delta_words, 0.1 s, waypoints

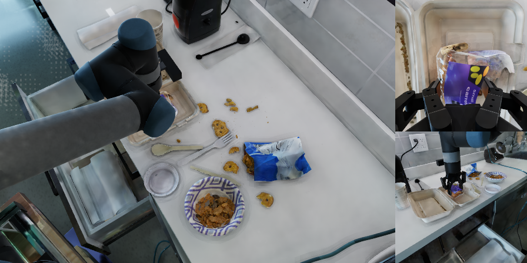R -130 770 483, 0 100 0, 51 0 -86, 59. Camera 815, 0 89 46, 100 0 0

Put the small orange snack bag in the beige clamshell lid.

R left 1 down 5 ccw 1 close 29
